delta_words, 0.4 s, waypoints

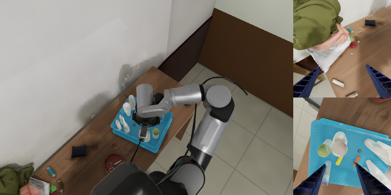R -16 912 364, 0 100 0, -98 0 19, 70. L -485 859 -167, -26 59 77, 94 0 33, 103. Camera 1063, -1 87 50, 100 2 0

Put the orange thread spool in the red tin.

R right 9 down 10 away 30 ccw 12 open 1
